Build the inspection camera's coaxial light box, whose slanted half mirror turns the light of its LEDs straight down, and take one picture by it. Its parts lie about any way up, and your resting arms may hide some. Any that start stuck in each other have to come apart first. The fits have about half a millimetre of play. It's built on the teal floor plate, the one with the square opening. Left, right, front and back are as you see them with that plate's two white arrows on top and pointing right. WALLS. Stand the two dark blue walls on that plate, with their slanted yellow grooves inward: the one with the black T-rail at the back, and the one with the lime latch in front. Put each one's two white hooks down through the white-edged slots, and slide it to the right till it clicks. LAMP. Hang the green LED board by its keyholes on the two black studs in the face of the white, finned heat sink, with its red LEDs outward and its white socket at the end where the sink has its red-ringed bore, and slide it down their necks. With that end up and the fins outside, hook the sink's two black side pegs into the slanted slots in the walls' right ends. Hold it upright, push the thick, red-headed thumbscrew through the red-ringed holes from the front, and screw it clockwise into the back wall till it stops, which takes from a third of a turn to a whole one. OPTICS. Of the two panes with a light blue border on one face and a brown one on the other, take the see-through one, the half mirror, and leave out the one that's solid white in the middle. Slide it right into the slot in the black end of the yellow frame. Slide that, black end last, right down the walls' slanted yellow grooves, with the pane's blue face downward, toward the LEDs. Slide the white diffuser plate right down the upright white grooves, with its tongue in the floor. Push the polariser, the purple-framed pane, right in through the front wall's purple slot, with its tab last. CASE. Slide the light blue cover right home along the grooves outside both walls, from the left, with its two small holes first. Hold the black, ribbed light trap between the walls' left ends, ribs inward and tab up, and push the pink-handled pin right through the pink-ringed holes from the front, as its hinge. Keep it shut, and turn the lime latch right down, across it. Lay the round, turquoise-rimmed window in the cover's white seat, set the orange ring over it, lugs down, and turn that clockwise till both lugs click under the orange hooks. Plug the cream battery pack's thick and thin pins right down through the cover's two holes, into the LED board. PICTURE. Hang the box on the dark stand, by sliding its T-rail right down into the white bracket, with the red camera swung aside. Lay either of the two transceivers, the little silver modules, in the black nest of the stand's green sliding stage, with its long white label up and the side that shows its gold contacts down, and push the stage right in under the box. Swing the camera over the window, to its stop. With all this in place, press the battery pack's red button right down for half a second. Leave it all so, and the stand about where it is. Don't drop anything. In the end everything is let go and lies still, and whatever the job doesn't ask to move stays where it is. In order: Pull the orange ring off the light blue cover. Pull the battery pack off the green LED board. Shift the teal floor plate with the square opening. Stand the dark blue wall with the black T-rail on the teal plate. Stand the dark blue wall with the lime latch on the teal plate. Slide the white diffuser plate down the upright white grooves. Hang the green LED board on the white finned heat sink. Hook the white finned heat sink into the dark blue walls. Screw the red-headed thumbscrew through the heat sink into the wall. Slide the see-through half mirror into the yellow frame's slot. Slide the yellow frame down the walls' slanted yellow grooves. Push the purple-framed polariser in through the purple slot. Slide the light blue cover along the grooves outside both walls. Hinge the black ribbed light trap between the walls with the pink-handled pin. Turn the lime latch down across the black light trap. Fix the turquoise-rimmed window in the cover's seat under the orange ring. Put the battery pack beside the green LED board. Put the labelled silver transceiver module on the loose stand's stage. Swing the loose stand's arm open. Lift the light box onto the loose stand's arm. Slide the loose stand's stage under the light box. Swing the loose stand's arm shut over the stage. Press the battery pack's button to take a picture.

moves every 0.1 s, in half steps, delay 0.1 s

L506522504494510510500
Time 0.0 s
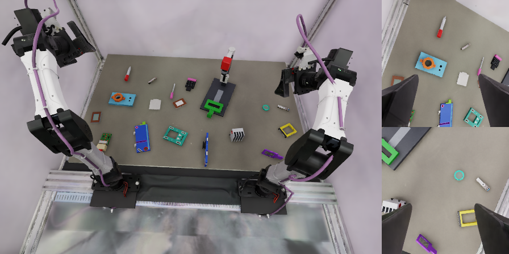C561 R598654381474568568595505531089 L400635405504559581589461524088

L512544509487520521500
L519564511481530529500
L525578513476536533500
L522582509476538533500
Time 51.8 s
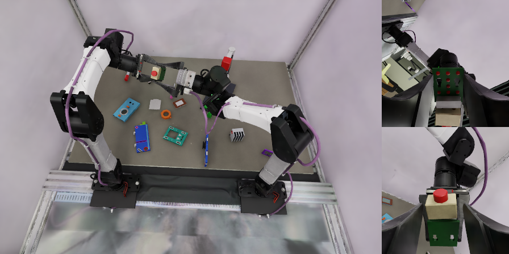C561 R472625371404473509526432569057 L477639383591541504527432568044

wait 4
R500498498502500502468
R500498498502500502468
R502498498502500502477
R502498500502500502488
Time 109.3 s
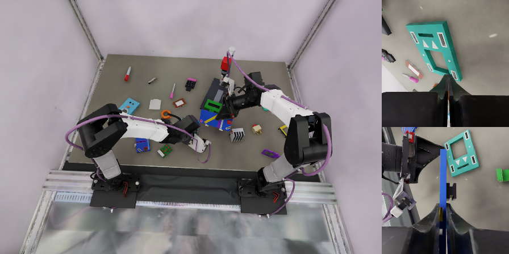C561 R530683364417554510540547579008 L496711364529583548456556430000

R489488529564480493493
R489486531564480493493
R478492537564480493493
R466496544564480493493
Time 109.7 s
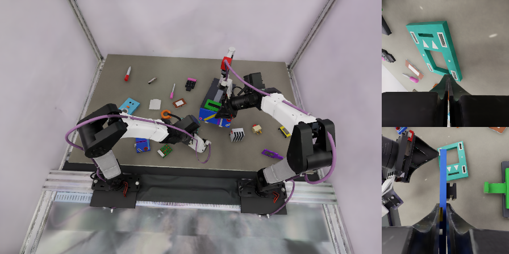C561 R529681366417554515532525591008 L496711364529583548456556430000

R446514549552486494493
R432530551538492496493
R425542556526498499493
R442540551518502499493
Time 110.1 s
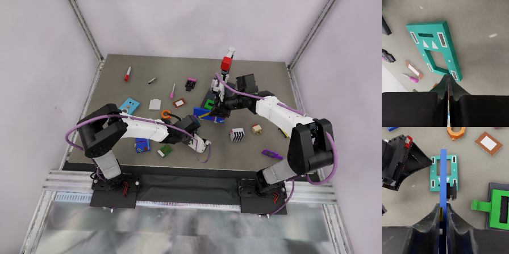C561 R520684370417553517524507597008 L496711364529583548456556430000

R446540545512506501493
R448532539512508503493
R442528537510506506493
R445532531508506504493
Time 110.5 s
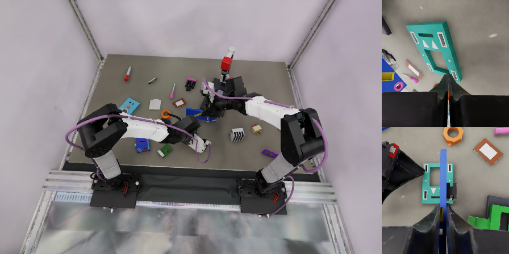C561 R513690373417554517523504597008 L496711364529583548456556430000

R453526528506508504493
R465514528508508506493
R473510525510508506493
R479510523508506506493
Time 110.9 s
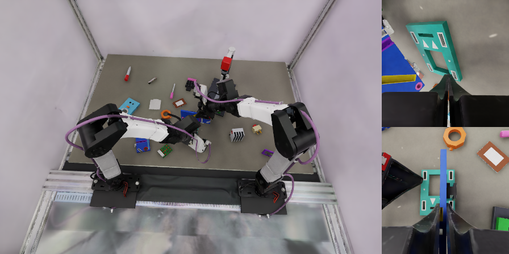C561 R508694374418554518524504597008 L496711364529583548456556430000

R481516519508506506493
R483522515506504504493
R483524513504504504493
R483522513506504504493
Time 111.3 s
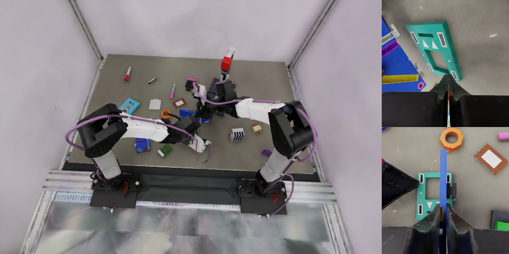C561 R507696375418554519525504597008 L496711364529583548456556430000

R485516513506504504493
R486510511506504504493
R486506511506504504493
R489504513506504504493
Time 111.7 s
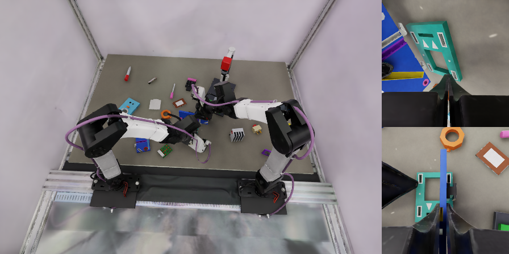C561 R506698375418553519525504597008 L496711364529583548456556430000

R488504511504504504493
R490506510504504504493
R490504508504504504493
R494500508504502504493
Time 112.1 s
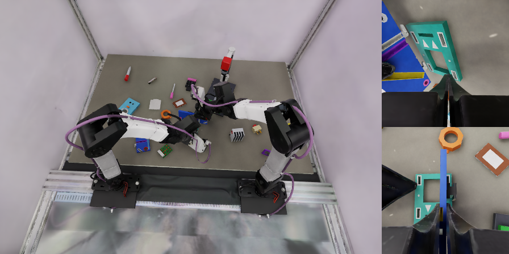C561 R505699376418553520526504597008 L496711364529583548456556430000

R494494508
R496492508
R498494504
hold
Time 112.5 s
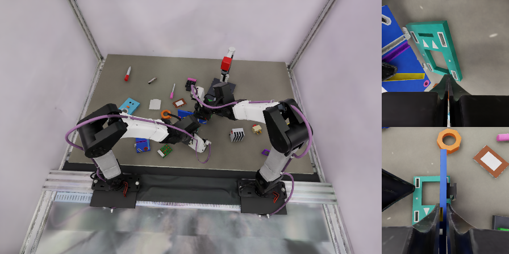C561 R505699377417551522526502596008 L496711364529583548456556430000

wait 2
R498502502 L498504502
R496502502 L496510504500498500500
R492504504 L494516506
R490502504502498500493 L490522508502496500500
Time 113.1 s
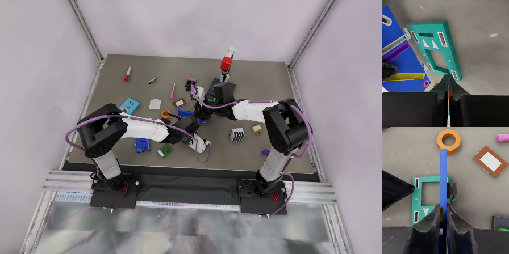C561 R505699376417552521526502596008 L496711364529583548456556430000

R488500507 L488526509
R486496509504496500493 L484534509
R488492511 L484536505
R487490513 L482538505500496504500
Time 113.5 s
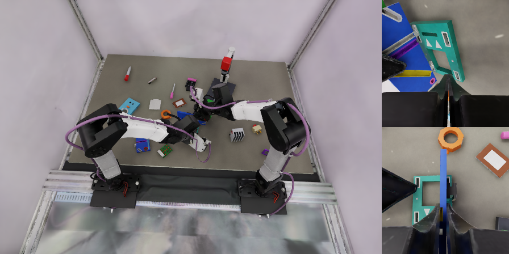C561 R504701376417552520526503597008 L496711366530581550458558430000

R487488515 L484542507
R487488513 L482542505
R487490515 L482542503498498506500
R485492513504496500493 L482536501498498506500
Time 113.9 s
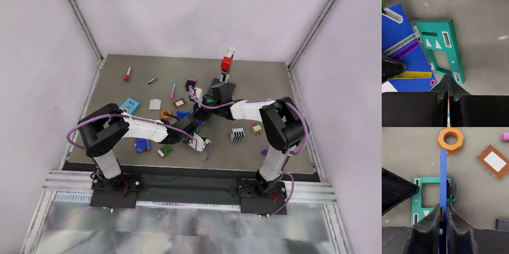C561 R503701377417552520525503597008 L496712366530581551459559430000

R487492513 L486534499
R489492513 L486534499498498506500
R492492508 L484534497496500506500
R494492506 L484532497496500506500
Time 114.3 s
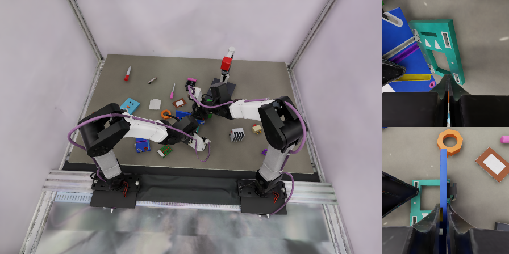C561 R502701377417552520525503597008 L495714367529581551459559430000

R494492506 L490518498
R494492506 L494512498
R494492506 L494512496
R496492504 L494512494
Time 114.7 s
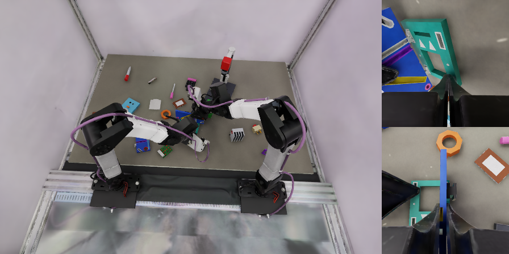C561 R502701378417552520524502597008 L495715367529580552460560431000

R498496500 L494512492496500504500
L494512492496500504500
L494510492
L494510492496500504500
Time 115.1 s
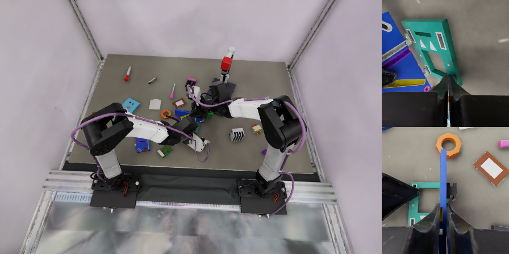C561 R501700378417552519523502597008 L495715368529580552460560431000

L492510492496500504500
L492510492496500504500
L492510492
R500502502 L492510492
R502506502 L494510492
R502506502 L494510492
R500506502 L494510492
R500504502 L492510492
R500504502 L492510492
L494510492
L492510492
L492510492
L494510492
L492510492
